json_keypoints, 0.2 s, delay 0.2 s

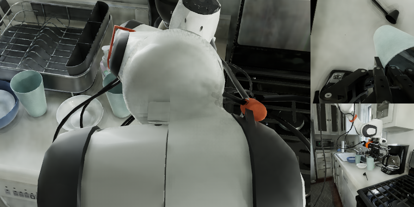R 580 -229 166, 22 8 -97, 17 98 12, 5. Camera 3 9 906, 60 -21 -77, -35 -94 -2
{"arm": {"points": [553.6, -238.7, 283.1, 578.3, -241.7, 165.0, 582.4, -217.1, 167.9]}}

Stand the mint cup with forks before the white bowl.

{"arm": {"points": [564.0, -153.3, 287.8, 589.1, -153.5, 170.0, 592.2, -133.9, 172.3]}}
